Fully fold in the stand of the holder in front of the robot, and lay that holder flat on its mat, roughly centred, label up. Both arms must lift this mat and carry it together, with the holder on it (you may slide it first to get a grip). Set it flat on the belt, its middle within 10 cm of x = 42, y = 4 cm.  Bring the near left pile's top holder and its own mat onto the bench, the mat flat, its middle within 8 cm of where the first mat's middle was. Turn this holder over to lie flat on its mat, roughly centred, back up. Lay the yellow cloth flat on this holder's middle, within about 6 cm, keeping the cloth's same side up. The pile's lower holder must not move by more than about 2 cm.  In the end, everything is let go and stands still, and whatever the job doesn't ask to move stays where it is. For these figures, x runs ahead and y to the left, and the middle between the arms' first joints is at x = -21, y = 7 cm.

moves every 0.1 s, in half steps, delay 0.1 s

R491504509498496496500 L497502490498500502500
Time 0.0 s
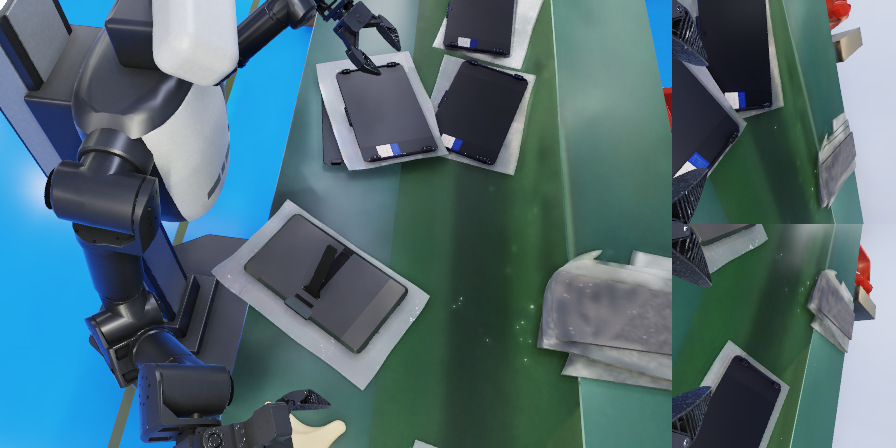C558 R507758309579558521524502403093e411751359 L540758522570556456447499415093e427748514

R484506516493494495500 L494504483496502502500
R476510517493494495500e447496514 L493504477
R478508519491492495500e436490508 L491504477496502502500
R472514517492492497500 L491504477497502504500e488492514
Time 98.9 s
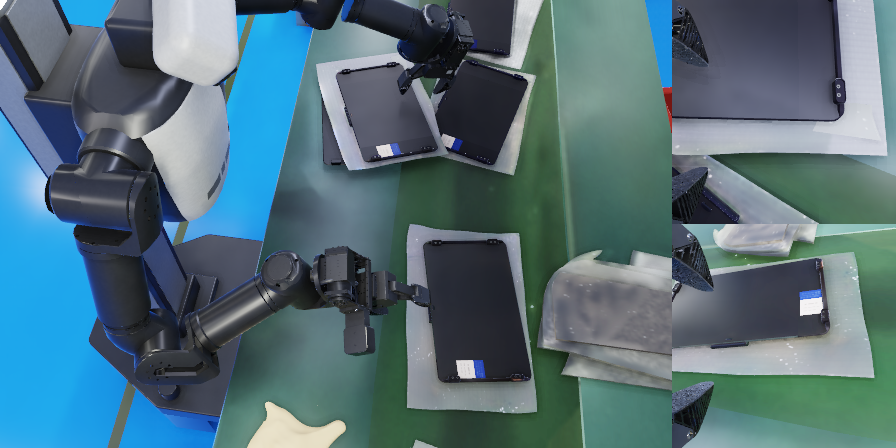C558 R541784376555583510416554507086e425748347 L559804542475596515595522523092e498708517

L496526500
L496520498e502516482
L488512499498498502500
L481510492496496502500e486512518
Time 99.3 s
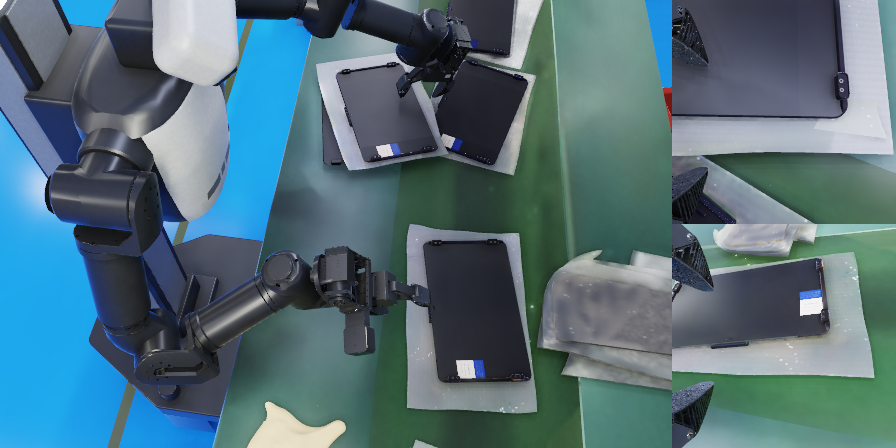C558 R541784376555583510416554507086e425748347 L558807541475596514595522523092e498710515

L473506497498498504500
L471504495497498504500
L469502496
L465502496500498504500
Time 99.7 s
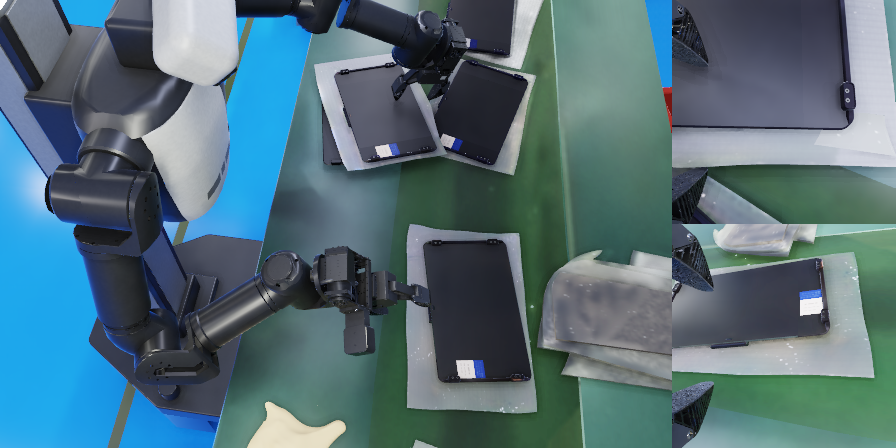C558 R541784376555583510416554507086e425748347 L553808540473595513594524524092e493712522

L471502495
L473502495
L469502496498500504500
L471502497
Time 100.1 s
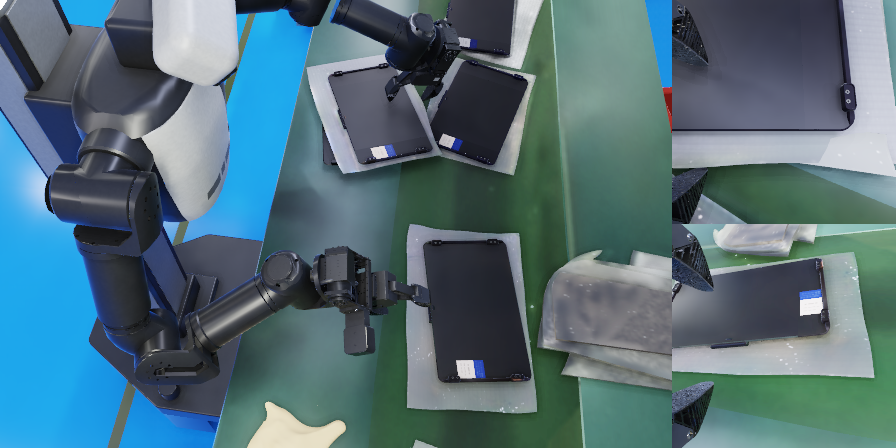C558 R541784376555583510416554507086e425748347 L549808539472595513594525524092e490712527

L471502497
L467502496
L471502497
L471502497498500504500
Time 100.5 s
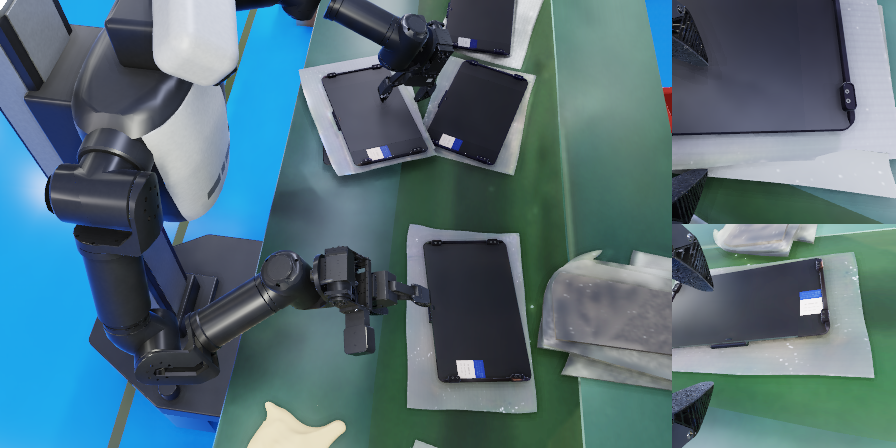C558 R541784376555583510416554507086e425748347 L544808538471595513594526524093e486712532

L469502496
L473502497
L480502498
L486500498500498504500
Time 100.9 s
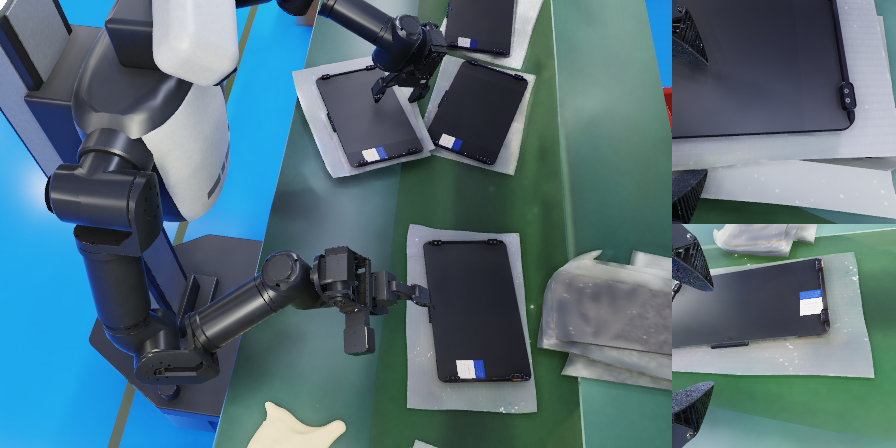C558 R541784376555583510416554507086e425748347 L541808538470595513594526523093e484711535

L494476501
L502450502
L509424505
L509412505
